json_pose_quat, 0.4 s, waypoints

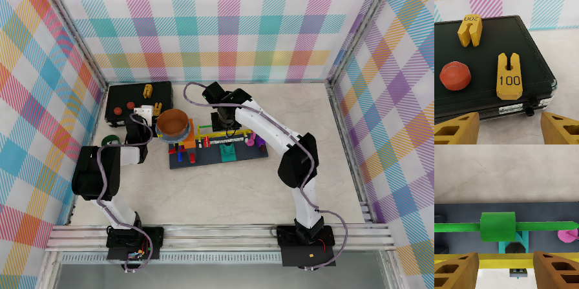R 375 -21 168, 35 5 -94, 14 -99 -1, 43. L 461 279 99, 91 -8 -40, -9 -100 0, 48. Camera -163 1 960, 50 1 -87, -1 -100 -1
{"right": {"position": [0.375, -0.021, 0.168], "rotation": [0.016, -0.982, -0.066, -0.178], "gripper": 0.043}, "left": {"position": [0.461, 0.279, 0.099], "rotation": [0.026, 0.837, -0.038, 0.545], "gripper": 0.048}}

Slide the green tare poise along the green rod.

{"right": {"position": [0.383, -0.016, 0.149], "rotation": [0.014, -0.982, -0.064, -0.176], "gripper": 0.044}}
